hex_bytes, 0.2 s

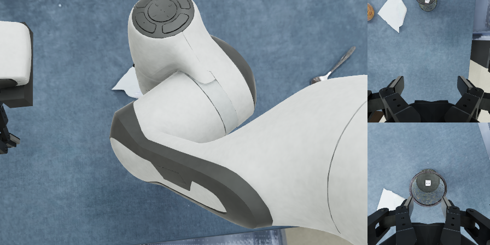R -24 699 259, 0 100 1, -36 1 -93, 46. L -247 541 207, 0 100 5, 10 5 -99, 85. Camera 869, 0 94 33, 100 0 0

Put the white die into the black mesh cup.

80280576F7FA80880700F800800800800800800000
